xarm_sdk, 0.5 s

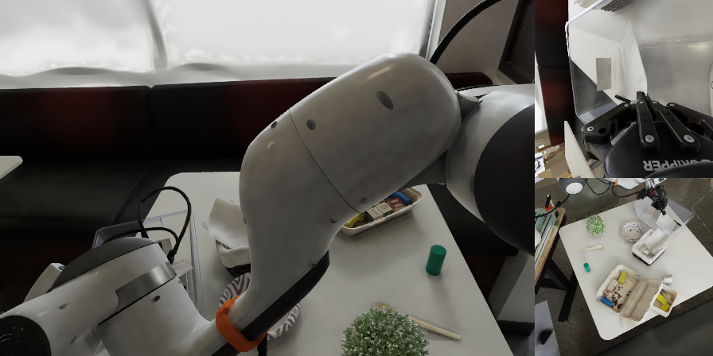R 751 333 67, 54 -48 -69, -57 39 -72, 4. Camera 275 467 581, 56 -61 -56, -77 -64 -8
arm.set_servo_cartesian([751.3, 332.6, 67.1, -133.4, -3.5, -128.3])
arm.set_gripper_position(40)

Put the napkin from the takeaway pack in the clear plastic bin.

arm.set_servo_cartesian([757.2, 335.4, 67.2, -131.9, -1.3, -128.1])
arm.set_gripper_position(0)
